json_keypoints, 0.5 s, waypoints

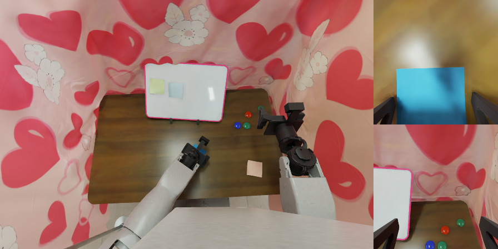R 445 -248 374, 94 0 -34, 1 -100 2, 89. L 370 5 13, 37 -23 -90, -58 -81 -2, 84. Base. Head 0 69. Camera 160 60 958, 37 0 -93, -1 -100 0
{"right": {"points": [332.0, -248.2, 415.4, 444.3, -193.8, 373.2, 444.9, -302.7, 375.1]}, "left": {"points": [326.6, 33.5, 121.6, 340.3, -37.0, 12.3, 400.6, 47.8, 14.7]}, "base": [0.0, 0.0, 0.000], "head": [0.000, 1.199]}

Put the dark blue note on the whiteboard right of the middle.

{"right": {"points": [331.9, -248.2, 415.2, 444.3, -193.8, 373.1, 444.9, -302.7, 375.0]}, "left": {"points": [326.7, 32.9, 120.1, 346.5, -29.1, 10.9, 395.1, 39.1, 13.2]}, "base": [0.0, 0.0, 0.001]}
